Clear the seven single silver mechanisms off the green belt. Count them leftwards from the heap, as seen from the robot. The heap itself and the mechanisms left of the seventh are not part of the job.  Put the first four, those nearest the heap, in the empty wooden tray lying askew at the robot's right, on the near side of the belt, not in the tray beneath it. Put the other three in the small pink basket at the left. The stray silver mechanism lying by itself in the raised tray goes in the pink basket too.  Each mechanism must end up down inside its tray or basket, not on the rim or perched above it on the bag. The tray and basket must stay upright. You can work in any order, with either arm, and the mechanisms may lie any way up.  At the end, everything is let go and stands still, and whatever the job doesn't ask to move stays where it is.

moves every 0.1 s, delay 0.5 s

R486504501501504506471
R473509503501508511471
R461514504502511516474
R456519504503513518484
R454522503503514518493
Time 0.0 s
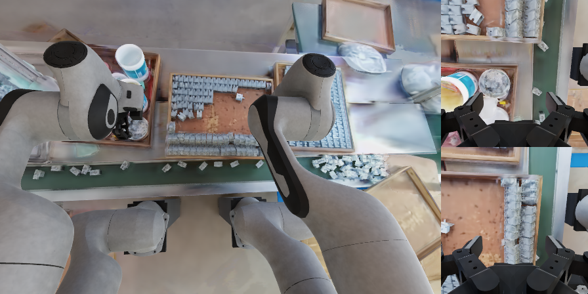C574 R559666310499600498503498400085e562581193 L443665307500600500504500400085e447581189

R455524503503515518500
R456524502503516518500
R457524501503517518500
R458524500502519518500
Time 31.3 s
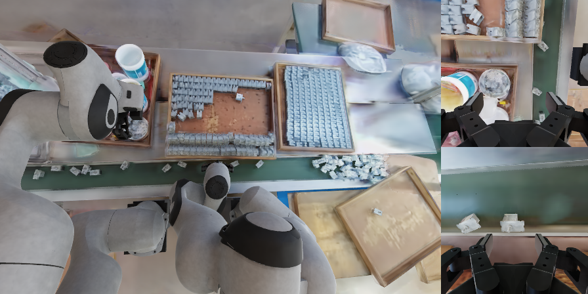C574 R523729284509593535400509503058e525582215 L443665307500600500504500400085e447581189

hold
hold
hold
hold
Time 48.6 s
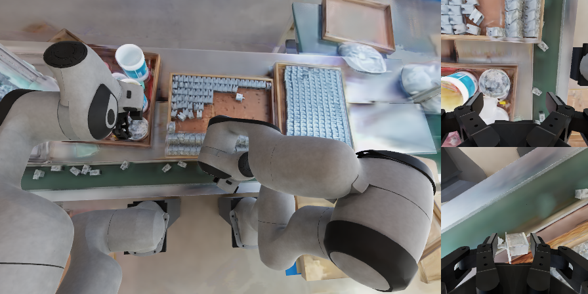C574 R530712277491599510413488547044e574575241 L443665307500600500504500400085e447581189

R537478515507520506490e519518442
R530484510505515503490
R532487509504514501490
R534489508504514500490
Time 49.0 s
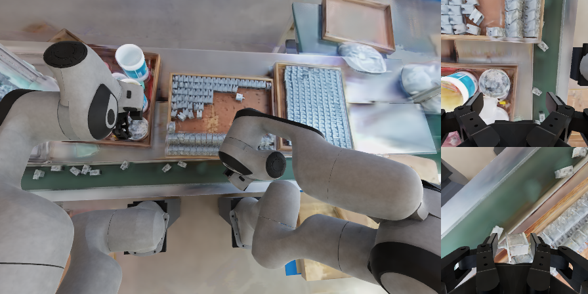C574 R536703281481597517426475562044e594580229 L443665307500600500504500400085e447581189

R534491508503513499490
R539492508503514499490e485503469
R542493507503515498490e480500471
R544494509504514497490
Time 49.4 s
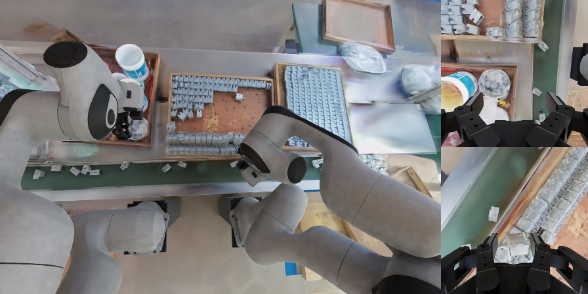C574 R547697287480594529441465573044e600584213 L443665307500600500504500400085e447581189

R544496510504514497490
R544497510504513497490
R544499509503512497490
R545502507503512497490e471490498
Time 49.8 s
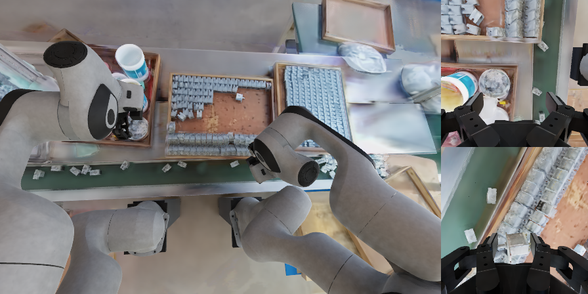C574 R557695291485592536452461579044e597586204 L443665307500600500504500400085e447581189

R546505506502512497490e469487504
R548508505501511496490
R549511502499510496490
R549514501498509495490
